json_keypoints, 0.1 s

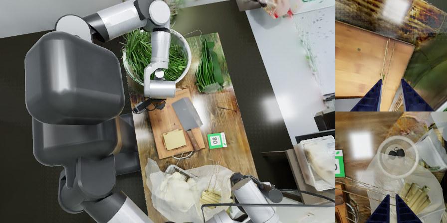R 463 -367 217, 21 -1 -98, -6 -100 0, 11. L 201 110 88, -14 13 -98, -39 90 17, 30. Camera 212 -190 1057, 5 23 -97, 98 -19 0
{"right": {"points": [437.4, -365.5, 334.2, 463.9, -351.5, 216.9, 462.1, -382.3, 216.9]}, "left": {"points": [217.8, 94.2, 206.3, 191.5, 132.2, 92.8, 210.9, 87.3, 84.1]}}

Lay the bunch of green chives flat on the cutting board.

{"right": {"points": [437.5, -365.6, 334.1, 464.0, -352.1, 216.9, 462.1, -382.2, 216.9]}, "left": {"points": [220.4, 105.6, 230.7, 191.8, 140.0, 116.6, 218.0, 98.5, 108.4]}}
